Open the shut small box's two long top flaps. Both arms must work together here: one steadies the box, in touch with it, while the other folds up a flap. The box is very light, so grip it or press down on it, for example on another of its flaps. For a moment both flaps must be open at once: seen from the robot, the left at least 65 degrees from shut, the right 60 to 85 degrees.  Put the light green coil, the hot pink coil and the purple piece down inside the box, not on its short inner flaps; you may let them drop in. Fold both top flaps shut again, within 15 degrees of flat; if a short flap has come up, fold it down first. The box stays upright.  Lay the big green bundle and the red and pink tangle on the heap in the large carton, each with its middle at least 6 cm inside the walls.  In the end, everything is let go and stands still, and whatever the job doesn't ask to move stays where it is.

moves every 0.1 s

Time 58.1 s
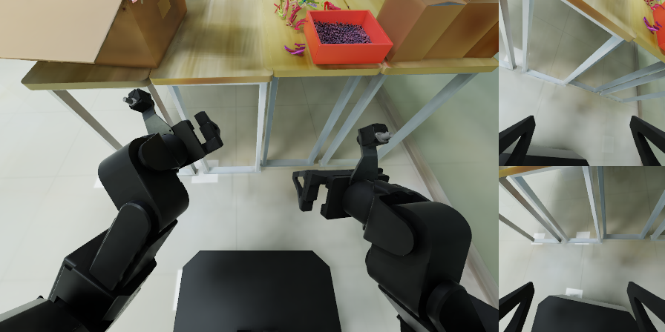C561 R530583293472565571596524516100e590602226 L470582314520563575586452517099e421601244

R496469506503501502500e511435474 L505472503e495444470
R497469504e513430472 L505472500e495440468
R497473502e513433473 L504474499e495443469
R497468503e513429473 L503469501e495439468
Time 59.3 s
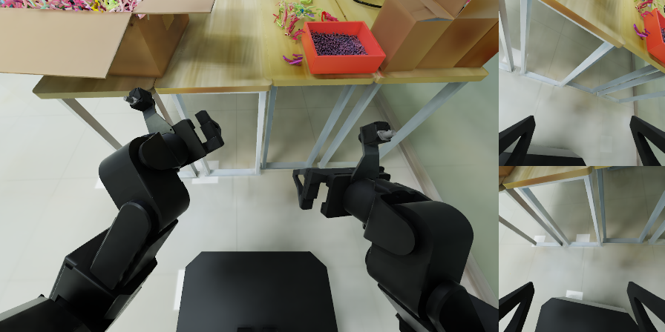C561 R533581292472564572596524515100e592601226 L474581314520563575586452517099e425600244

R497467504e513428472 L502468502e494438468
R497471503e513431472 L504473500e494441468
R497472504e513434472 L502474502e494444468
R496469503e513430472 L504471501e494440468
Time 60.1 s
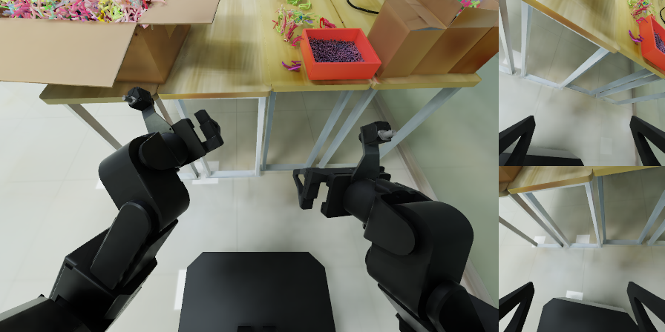C561 R538580290472564572596524516100e598601225 L478580311520563575586452518099e430599241

R496471503e513431472 L504473500e494441468
R497472505e513434472 L502474502e494444468
R496469504e513430472 L504472501e494440468
R497474502e513433473 L503474500e494443469
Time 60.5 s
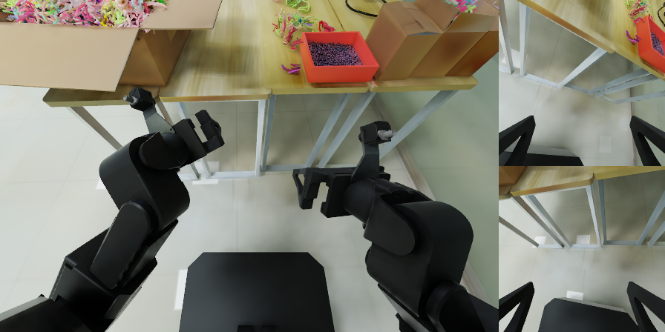C560 R533579291472563572596524515100e592599225 L473579312521562575586451517099e424598243

R497468504e513429472 L502469501e494439468
R497472503e513432473 L503473500e494442468
R497467504e513428472 L502468502e494438468
R497470503e513431472 L504473500e494441468
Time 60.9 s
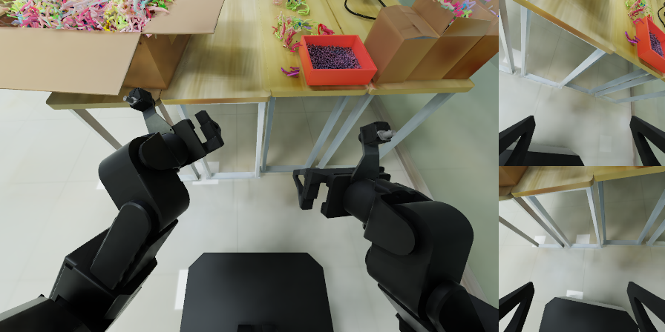C561 R531582291472564572596524516100e590602225 L471581312520563575586452517099e422600243

R497472504e513434472 L503474502e494444468
R496469504e513430472 L504471501e494440468
R496474502e513433473 L503474500e494443469
R497468503e513429472 L502470501e494439468
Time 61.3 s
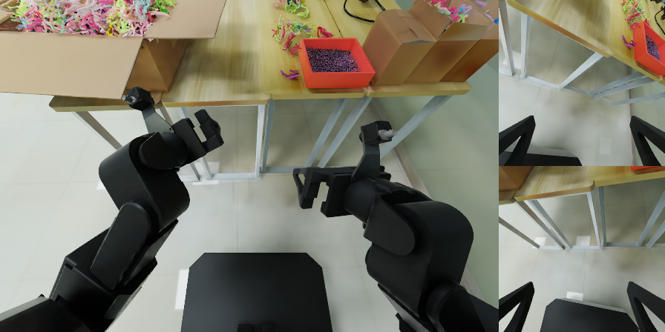C561 R534584294472563572596524516100e594605228 L474584315520562576586451517099e426603245

R497472502e513432473 L503474500e494442468
R497467504e513428472 L502468501e494438468
R496471503e513431472 L503473500e494441468
R497472504e513434472 L502474502e494444468
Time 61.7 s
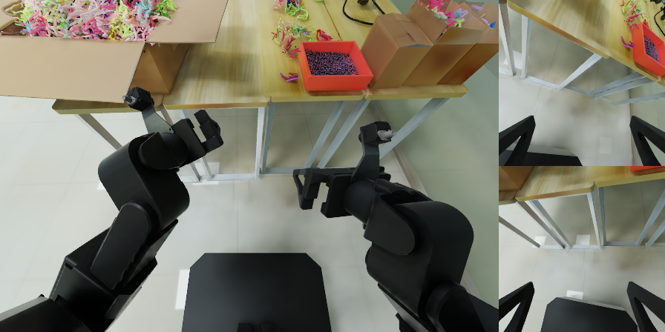C561 R535578291472563572596524516100e595598225 L475578313520562576586451517099e427597243

R496469503e513430472 L504472501e494440468
R496474502e513433473 L503474500e494443469
R496468504e513429473 L502469501e494439468
R497472502e513432473 L503474500e494442468
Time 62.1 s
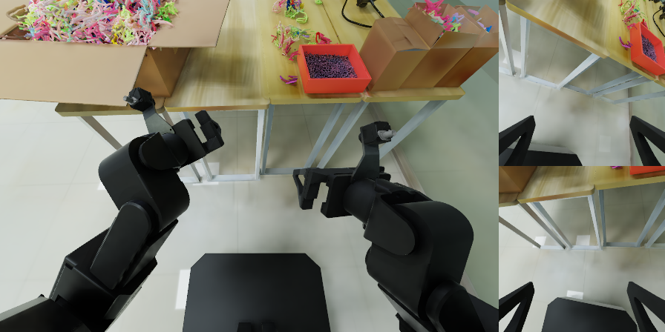C560 R535580290472564572596524516100e594601224 L475580311520563575586452517099e426599242

R496467504e513428472 L503468502e494438468
R496471503e513431472 L504473500e494441468
R496472504e513434472 L503474502e494444468
R496469503e513430472 L504472501e494440468
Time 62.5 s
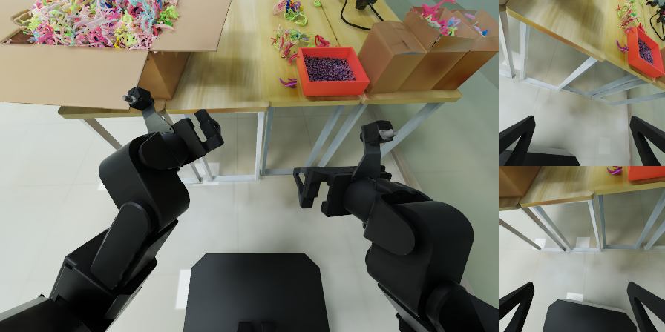C561 R538583293472563572596524516100e598603227 L478583313520562576586451518099e430602243

R496474502e513433473 L503474500e494443469
R496468503e513429472 L502470501e494439468
R496472502e513432473 L502474500e494442468
R496467504e513428472 L502469502e494438468
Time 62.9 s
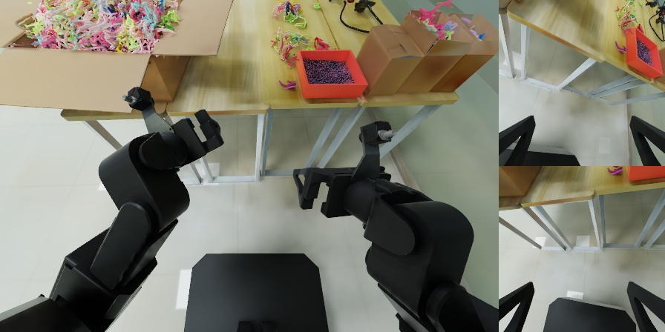C560 R529578292472564572596524516100e588599226 L469578313520563575586451517099e420597243

R496471503e513431472 L503473500e494441468
R496472504e513434472 L502474502e494444468
R496469503e513430472 L503471501e494440468
R496473502e513433473 L502474500e494443469
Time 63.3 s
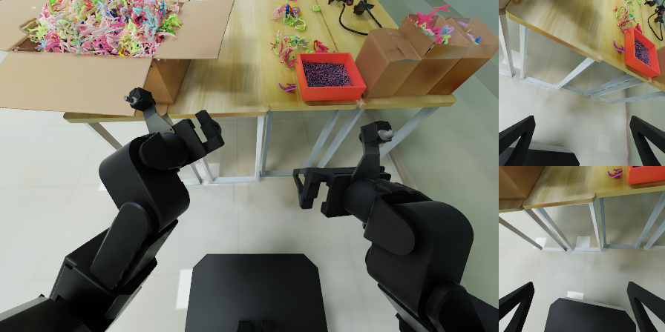C561 R537583290473563572596524515100e595603224 L477583312521562575586451516099e428602242

R496468504e513429472 L501469501e494439468
R496472503e513432472 L503474500e494442468
R497467504e513428472 L502468502e494438468
R497471503e513431472 L504473500e494441468
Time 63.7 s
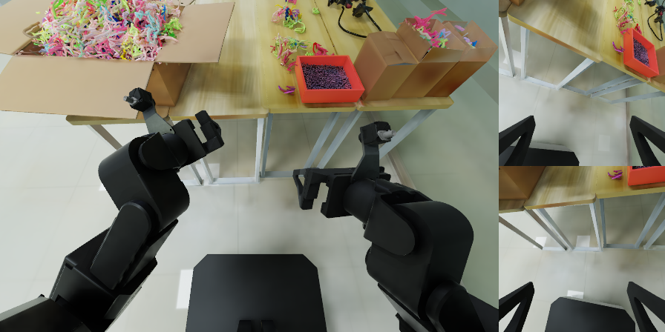C561 R530581293472564572596524516100e590601227 L470581313520563575586452518099e422600244

R497473504e513434472 L502474502e494444468
R497471503e513431472 L504473501e494441468
R497475502e513434473 L502476500e494444469
R497477503e513437473 L502478501e494447468
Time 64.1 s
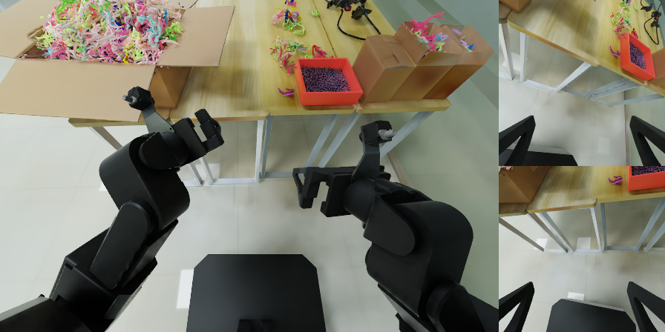C560 R532581293472562573596524516100e591602226 L472581314521561576586451516099e423601244

R497481502e513440473 L502482500e494450469
R497484500e512443473 L502485498e494453469
R498487500e512447476 L501486498e495456471
R499488501e512449479 L501486498e495458474
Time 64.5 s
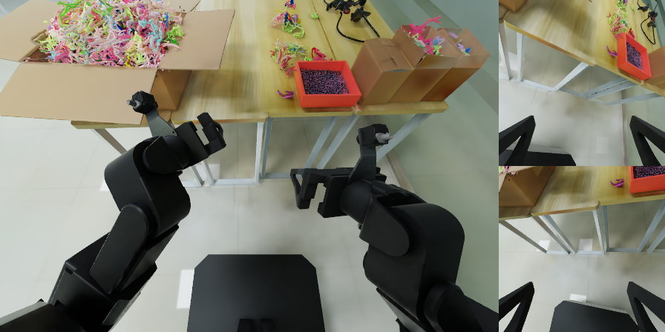C560 R531583295471561573595526517100e592602226 L474583315522561576585450516099e424601243

R500486501e512453481 L500486500e495460477
R501485500e511456482 L500486500e495463480
R500484501e509460485 L499485501e495465483
R501484500e508463487 L498485500e495468485
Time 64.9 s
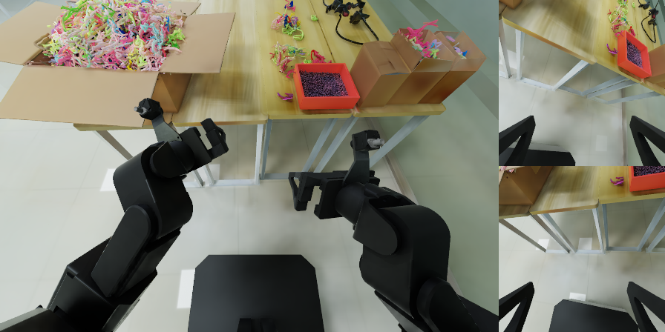C561 R534587293472562573596526515100e595602221 L478587314523562575585450515099e426602240

R500484500e507467489 L497484500e495470487
R500483500e505470492 L498483500e496473490
R501483500e504474494 L500483501e498476494
R500483500e503478496 L500483500e499479496
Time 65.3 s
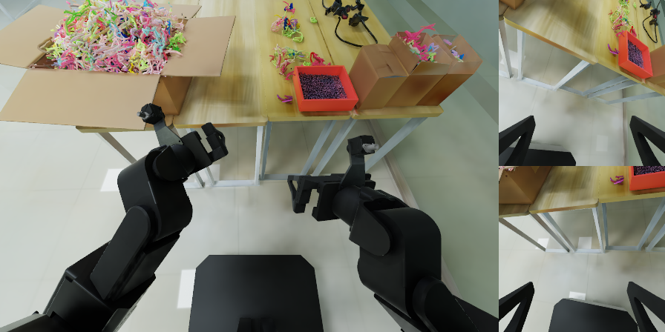C561 R530590298471563572595525517100e594602226 L473590318521562575585450517099e423603241

R500484500e502481497 L499484500e499482497
R500486501e502484497 L499487500e499485497
R500489501e502487497 L499490500e499488497
R500492501e502490497 L500493500
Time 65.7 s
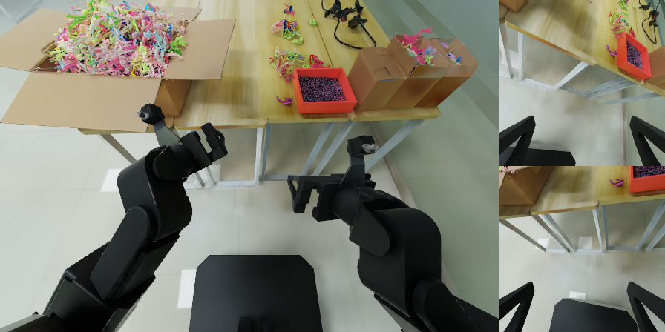C560 R529590293471563572595525516100e592602220 L472590314522562575585450517099e421603237

R500495501 L500496500
R500497502 L500497501
R500497502 L500498502
R500498502 L500498502
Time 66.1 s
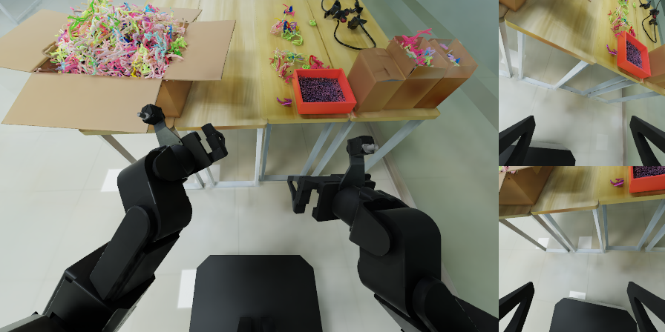C560 R529590293471563572595525516100e592602220 L472591313522563575585450517099e421603237

L500498502
L500498502
hold
hold
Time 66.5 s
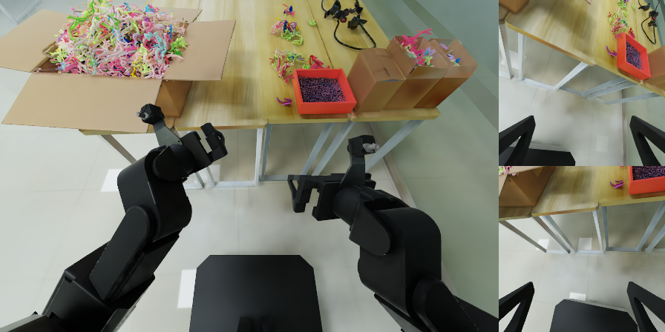C560 R529590293471562573595526516100e592602220 L471590314522562575585450517099e421603237

hold
hold
B505498499
B509496497
B513493496
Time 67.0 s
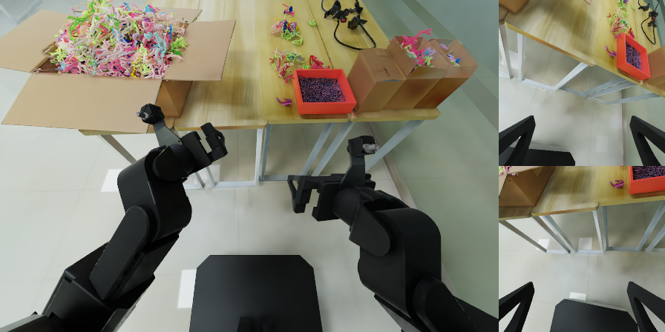C560 R530588293471562573595526515100e593600219 L473589314522562575585450516099e422601237

B517491495
B518490494
B519490494
B519490494
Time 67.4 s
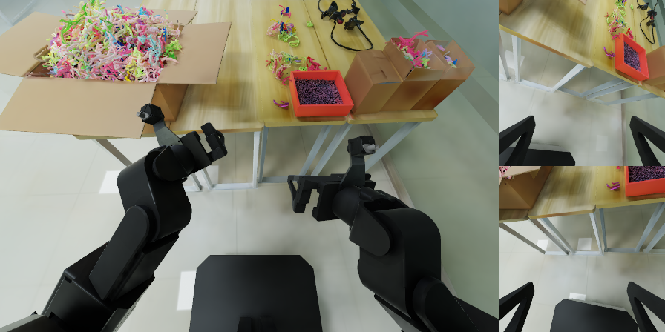C560 R532590296471563572595526516100e596601223 L475590316521562576585450517099e424602239

B518490494
B518490494
B518489494
B518489494
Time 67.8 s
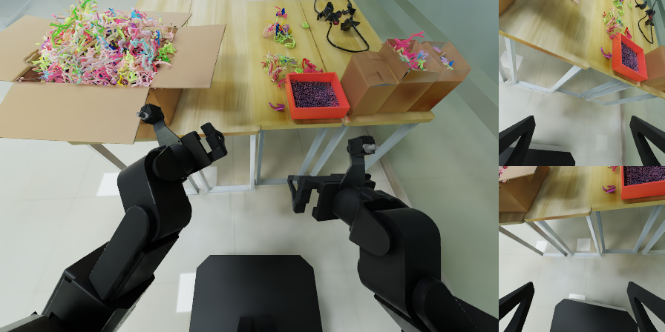C561 R531589298471563572595526516100e594601225 L473589318521562576585450517099e423601241

B519489494
B519489494
B519490494
B519490493
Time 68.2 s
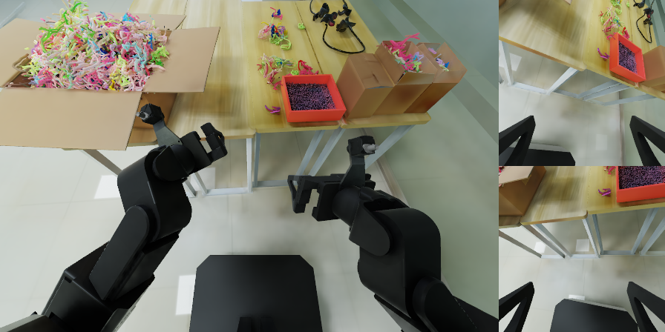C560 R536593298471563572595526516100e599605225 L479593318522562575585450516099e428606241

B518490494
B518490494
B518490494
B518490494
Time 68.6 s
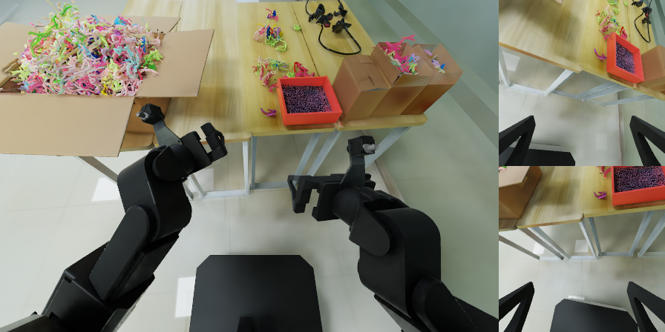C561 R533587294470563572595526517100e597599221 L476588314521562576585450517099e426600236

B518490494
B519490494
B519490494
B519489494
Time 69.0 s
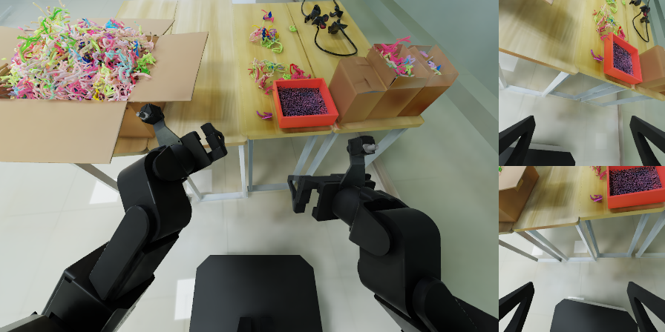C560 R531589294471563572595526516100e594601221 L473590315522562575585450517099e423602238

B519489494
B518489494
B518490494
B518490493
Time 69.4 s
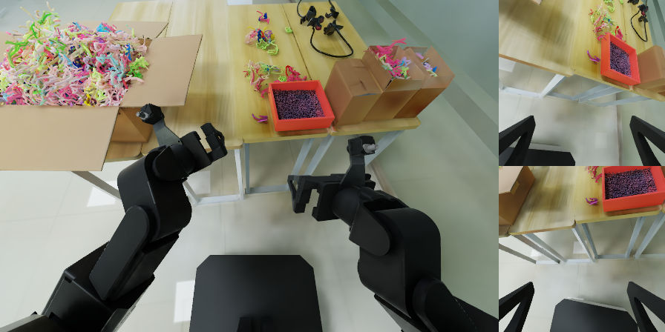C562 R531589292471563573595526516100e594601219 L474590313522562575585450516099e423602236

B518490494
B519490494
B519490494
B519490494
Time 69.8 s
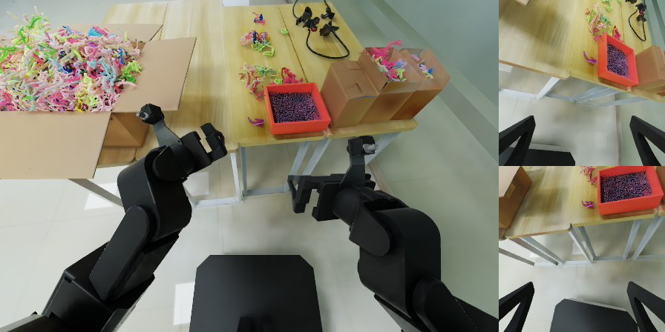C561 R533590296472563573595526515100e596601223 L476590318522562575585450516099e424602241

B519490494
B518490494
B518489494
B518489494
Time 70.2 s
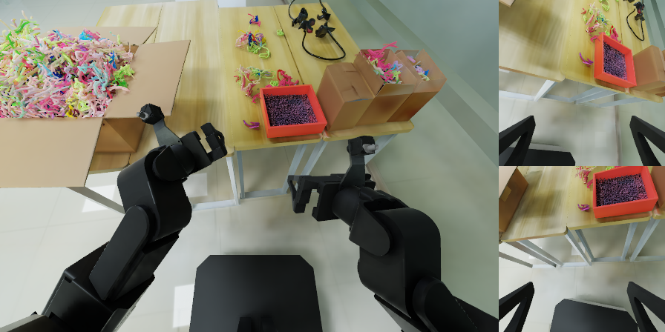C561 R532589295472563573595526515100e594600222 L474589316522562575585450516099e423601240

B518489493
B519490494
B519490494
B519490494
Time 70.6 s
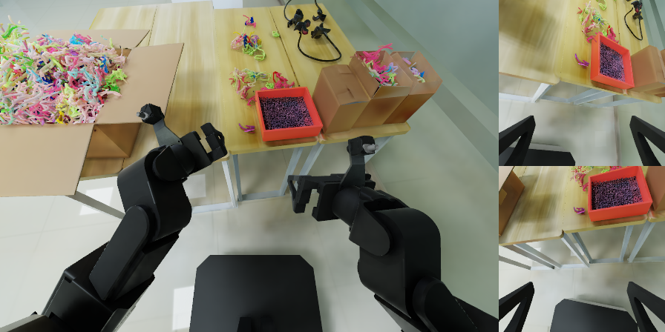C560 R532588296472563573596526515100e595600222 L475589317523562575585450515099e423601240

B519490494
B518490494
B518490494
B518490494
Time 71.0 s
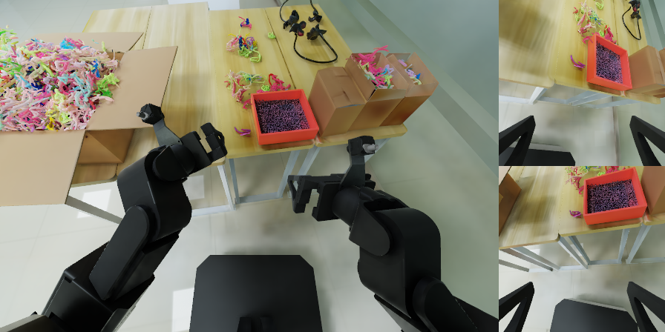C559 R531587297471563572595526516100e594598224 L473587317521562576585450517099e423599240

B518490494
B519490494
B519490494
B519490493
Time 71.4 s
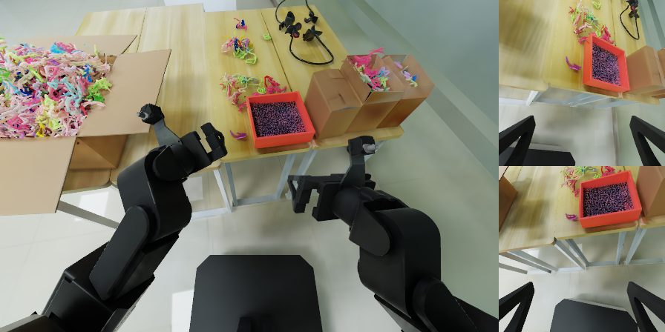C560 R532592298471563572595526516100e595603225 L475592318522562575585450516099e424604241

B519490494
B518489494
B518489494
B518489494
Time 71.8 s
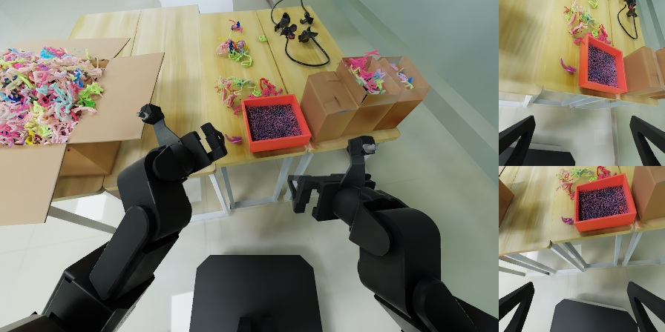C561 R534592293471563572595526516100e597603220 L477592313522562575585450517099e426604236

B518490494
B519490494
B519490494
B519490494
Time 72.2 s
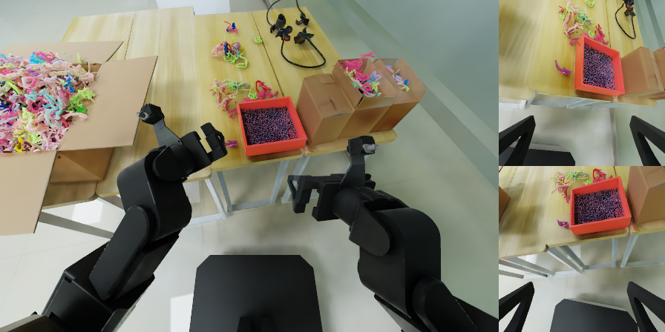C560 R532589294471563573595526515100e595601221 L475589315522562575585450516099e424602238

B519490494
B519490494
B518490494
B518490494
